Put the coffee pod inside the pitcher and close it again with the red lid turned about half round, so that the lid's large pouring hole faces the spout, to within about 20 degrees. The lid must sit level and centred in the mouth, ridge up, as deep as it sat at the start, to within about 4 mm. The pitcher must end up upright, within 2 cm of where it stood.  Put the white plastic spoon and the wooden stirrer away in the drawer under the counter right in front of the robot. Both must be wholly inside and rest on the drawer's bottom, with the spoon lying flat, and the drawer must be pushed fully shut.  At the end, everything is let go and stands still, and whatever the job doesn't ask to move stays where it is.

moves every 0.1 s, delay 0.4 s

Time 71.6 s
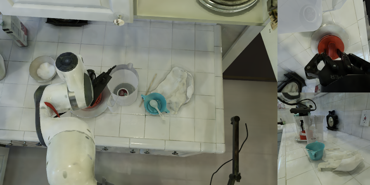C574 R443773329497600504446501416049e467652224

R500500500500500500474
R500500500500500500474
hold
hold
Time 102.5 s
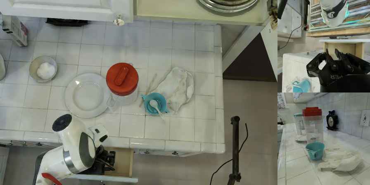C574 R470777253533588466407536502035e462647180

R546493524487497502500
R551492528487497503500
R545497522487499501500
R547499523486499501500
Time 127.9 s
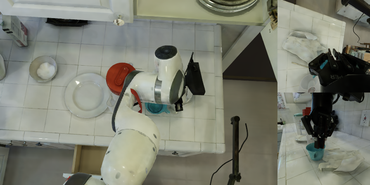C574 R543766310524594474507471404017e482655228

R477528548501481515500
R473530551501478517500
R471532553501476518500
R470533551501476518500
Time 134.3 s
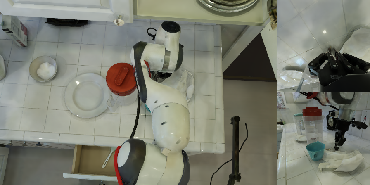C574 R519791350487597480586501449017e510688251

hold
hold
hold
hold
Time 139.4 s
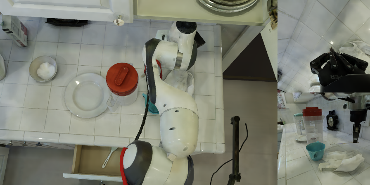C574 R537779371496599513548514413004e513687248

R488483451500529497496
R489483447500529497496
R489482445500529497496
R490480442500529496496
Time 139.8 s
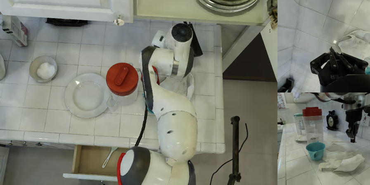C574 R534779367500599517522517404004e511680243

R491478440499529496496
R492475439499529496496
R493472438499530495496
R496468437500530494496
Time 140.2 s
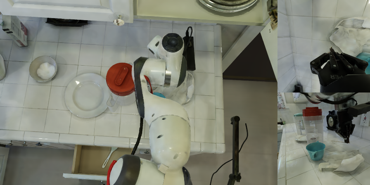C574 R531778357505598517496517402004e506670237

R498465437500530494496
R500461435499529493496
R502458434499529493496
R502456431497529492496
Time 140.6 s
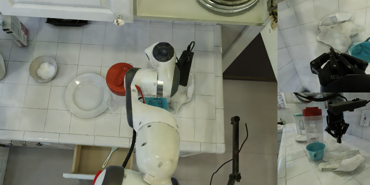C574 R528775344512598513469516406004e497661230

R501454428496529492496
R497455430496527493496
R494457433496525493496
R493462439496522494496
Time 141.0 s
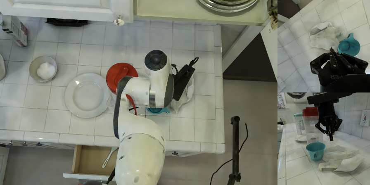C574 R529767331519598508446517418004e486654222

R490466440496520494496
R487469440496520495496
R484471439496520495496
R487476452497515496496e461497468
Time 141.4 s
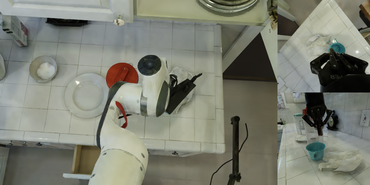C574 R528758316525597499429518432004e474649214

R483478453497513496496e462499467
R479481455497512497496
R477483456497512498496
R477483459498511498496
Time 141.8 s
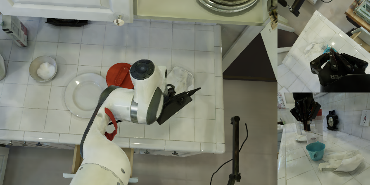C574 R526752303528595490419518444004e464647207

R481485467499509499496
R483487471500507499496
R484489474500506499496
R485490475500506499496
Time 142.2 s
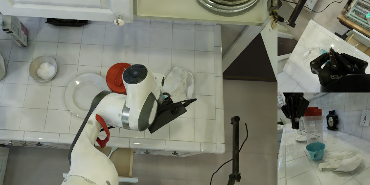C574 R522750295529595485415518451004e458647202

R485490477500505500496
R486490478500505500496
R486490479500505500496
R486490480500505500496
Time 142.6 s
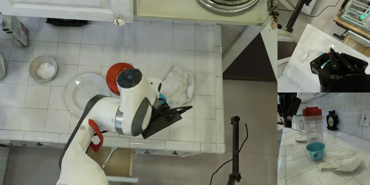C574 R518748289529594482412519456004e453647198

R487491481500504500496
R488491484500504500496
R490491486500503500496
R491492487
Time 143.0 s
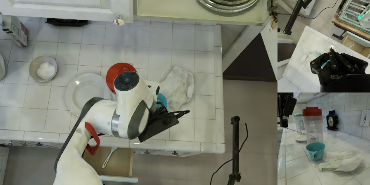C574 R516748286529594481411518458004e451647196

R492492488
R492492489
R492492489
R494492490
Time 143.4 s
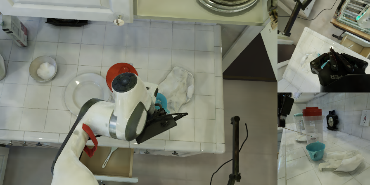C574 R516748285529594480411519459004e450648195

R496493493
R498496496
R499499498
hold
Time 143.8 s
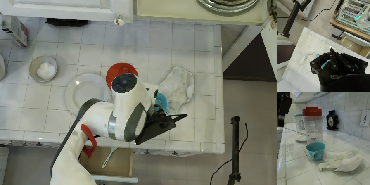C574 R514747284528594479410518460004e449648194

R501502501
R501502502
R501501503
R501501503
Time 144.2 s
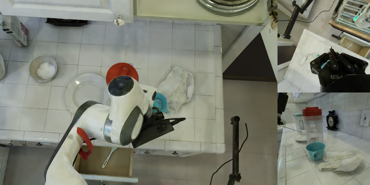C574 R513745282529594480410519462004e446649191

R501501503
R501501503
R501501503
R501501503
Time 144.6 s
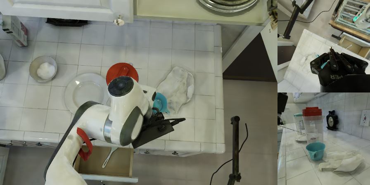C574 R513745282529594480410519461004e446649191

R502500503
R502499503
R502499503
R502499502
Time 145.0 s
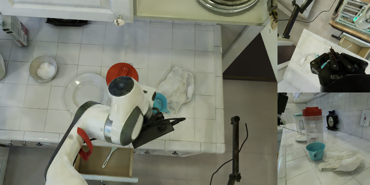C574 R513746281528594479410518460004e446648192

hold
hold
hold
hold
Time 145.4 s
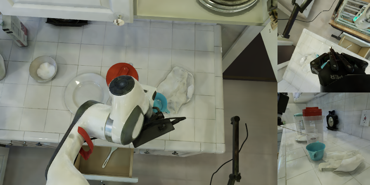C574 R513746282528594480410518460004e447648192

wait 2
R497500498e499500498
R490502494499503500496e500500494
R478504487499507500496e500501487
R463506477498512500496e502501478
R449509465496516500496e504502468
R440510455495519499496e506503461
R436510446494521498496e509504454
R436509439494522496496e514505450
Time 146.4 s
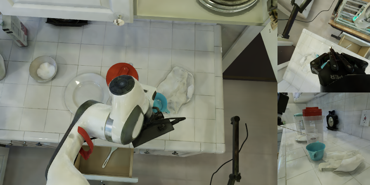C574 R511746281526594478408517464004e448648190

R439508434493522495496e519506449
R444508431492521494496e525507450
R450508431492519494496e529508454
R458507435492517493496e531508460
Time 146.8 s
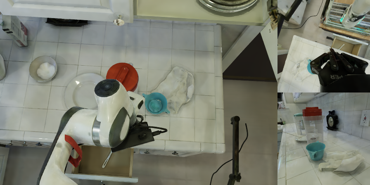C574 R493750270521592467403515479004e452648183

R466506441493514493496e531508466
R475504450494511494496e527507472
R483502462496509495496e521507478
R490501474498506497496e513505483
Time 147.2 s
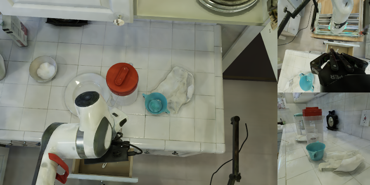C574 R479752255519588457402518493004e457649174

R495500482499505498496
R497499486499504498496
R497498488499503498496
R497498488499503498496
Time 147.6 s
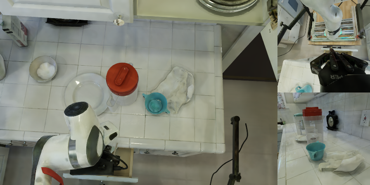C574 R471753243519584450402522501004e464650168

R497498488499503498496
R497499490500502498496
R498500493
R499500496
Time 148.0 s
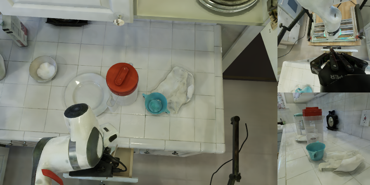C574 R471753243518584449402522501004e465650167

hold
hold
hold
hold
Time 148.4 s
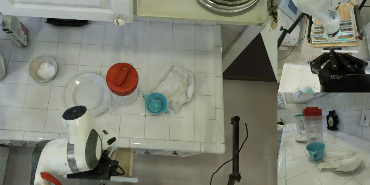C574 R470753240519584449403524503004e465651166

hold
hold
hold
hold
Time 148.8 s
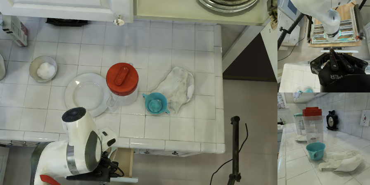C574 R470753239518584449403524504004e466651165

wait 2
R495512498499502500496
R488524495499504499496
R483537492498505499496
R479545492499506498496
R479547492499505498496
R479548494499505498496
R479548495500505498496
R479548496500505498496
R484538498500504498496
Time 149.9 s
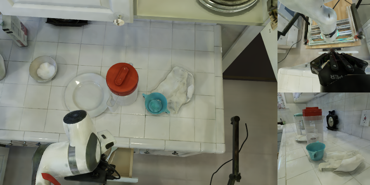C574 R465763236515583446403524509004e465650169

R484539502500503498496
R484541506502503499496
R482546508502503499496
R483547514504501501496
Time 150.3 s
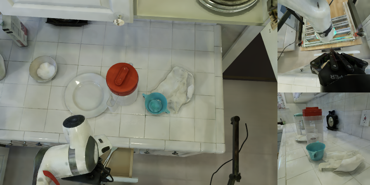C574 R459776234513582444404525514004e465648178

R485547520506499502496
R486545524507498503496
R487544527510496505496
R487543529513494506496
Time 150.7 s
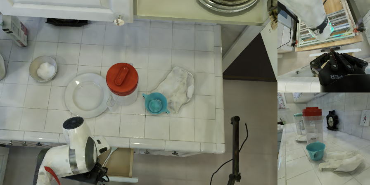C574 R455787237512583446405525517004e464646189

R489535524511494506496
R491537519512492507496
R493540516514491508496
R494543511515491509496
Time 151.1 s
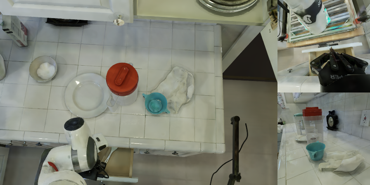C574 R453798244510588453404520518004e463646201

R495545506514491508496
R497543503513492507496
R497540502512493506496
R498530501508494505496
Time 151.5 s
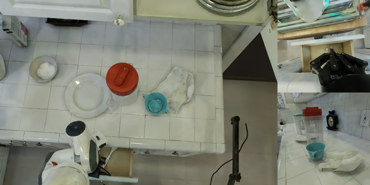C574 R450809251506594467402512516004e462648211

R498525502507495504496
R498521504507496504496
R499519505508496504496
R500517503507496503496
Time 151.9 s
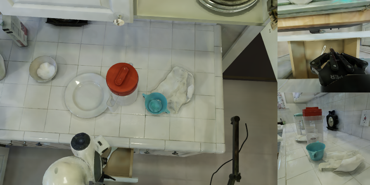C574 R449822253501598481401504512004e461652224

R500513500504496502496
R499511500504497502496
R499510502504497502496
R499510503505497502496
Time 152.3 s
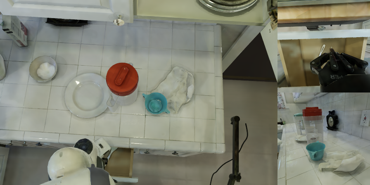C574 R449827254499599488401500511004e460656233

R499511503505497502496
R500510503505497502496
R501508501503497502496
R501505500502497502496
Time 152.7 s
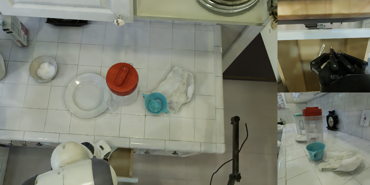C574 R448830255498600492401499511004e460659239

R501503500501496501496
R500502501501496501496
R500501501501496501496
R500501501501497501496
